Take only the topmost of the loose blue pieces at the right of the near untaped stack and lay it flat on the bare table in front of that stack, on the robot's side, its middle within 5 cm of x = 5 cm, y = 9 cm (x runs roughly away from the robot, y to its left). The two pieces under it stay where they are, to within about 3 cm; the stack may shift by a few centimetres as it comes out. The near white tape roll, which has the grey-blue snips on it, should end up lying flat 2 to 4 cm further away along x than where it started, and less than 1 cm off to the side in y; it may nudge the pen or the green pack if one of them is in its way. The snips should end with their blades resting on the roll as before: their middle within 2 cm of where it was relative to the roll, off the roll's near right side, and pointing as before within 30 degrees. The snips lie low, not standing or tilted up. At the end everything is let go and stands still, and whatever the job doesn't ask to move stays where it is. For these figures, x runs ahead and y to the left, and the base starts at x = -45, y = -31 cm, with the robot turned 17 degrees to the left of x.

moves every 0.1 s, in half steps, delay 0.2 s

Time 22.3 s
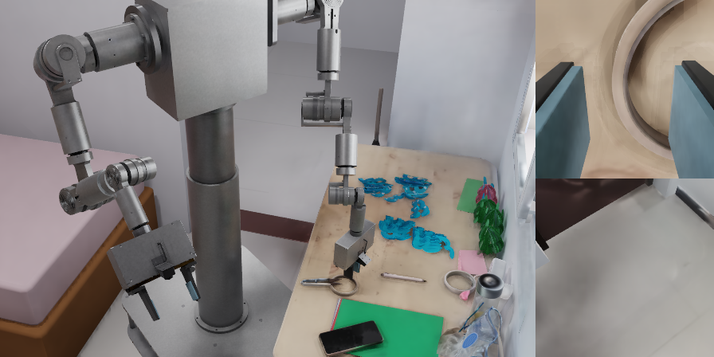C534 R453720458542568441419499441083e387709536 L564821588500600500434500425027e553700628 E500563

R500496500 L500518500
R500496500 L500516500
R500494500 L500512500
R499494502 L500510500
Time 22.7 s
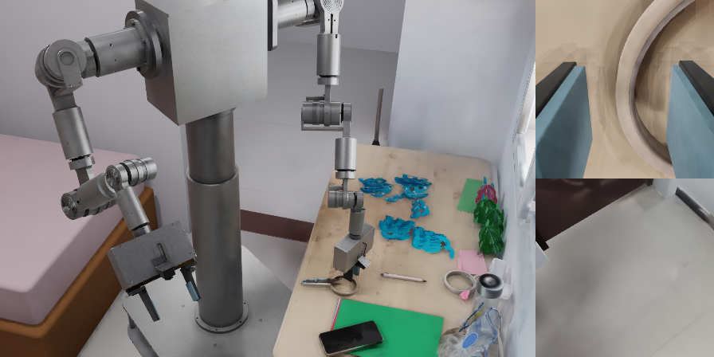C534 R453720458542568441419499441083e388712535 L564824588500600500434500425026e553703629 E500563

R499494502 L500506500500500500492
L498504499500500500492
L498502499500500500490
L501500498500500500492
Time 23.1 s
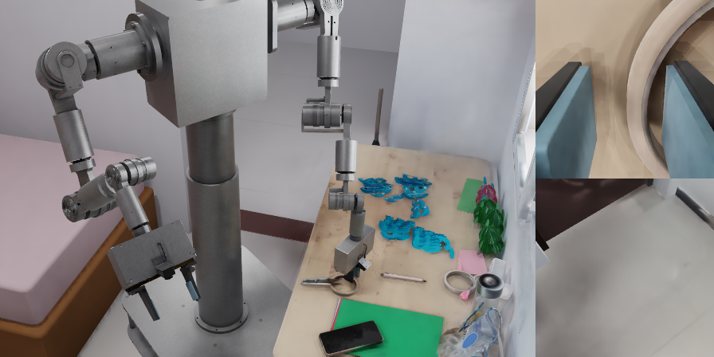C534 R453719458542568441419499441083e388712534 L565826589500600500434500425022e553704628 E500563

L500500500502500501495
hold
Le505506506
Le505506506
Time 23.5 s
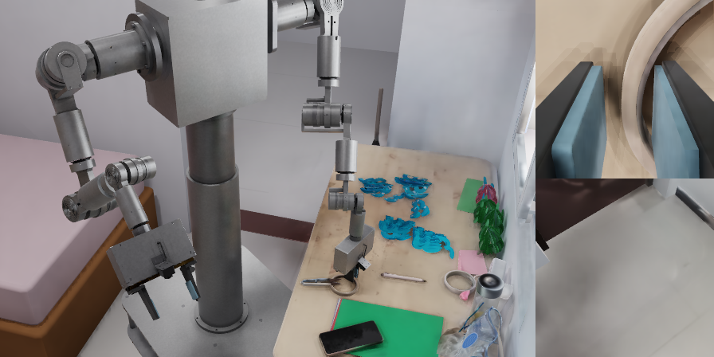C534 R453719458542568441419499441083e388712534 L564826589500600500434500425015e553704628 E500563

L500502500500500500494
L500502500501500498494
L498502499500500500493
L500502500500500500495e507506507
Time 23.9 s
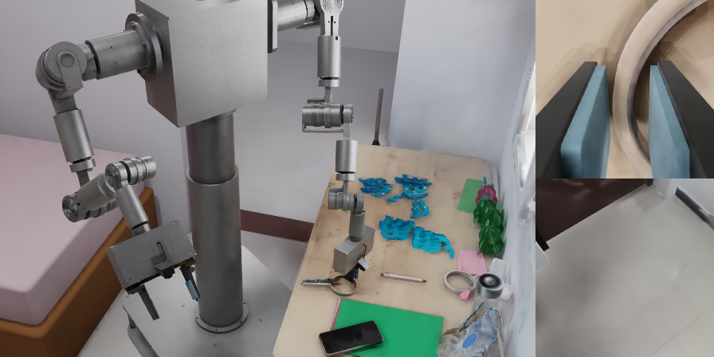C534 R453719458542568441419499441083e388712534 L565826589501600501434501425012e554704628 E500563

hold
hold
L500502500
L502502497
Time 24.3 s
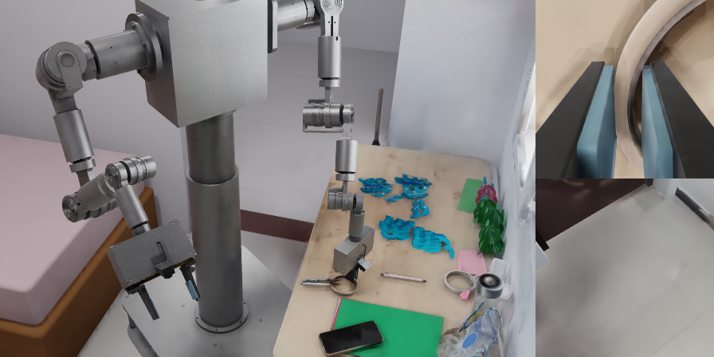C534 R453719458542568441419499441083e388712534 L565826589501600500434501425008e554704628 E500563

L504502498
L505502496
L505500493
L507500493
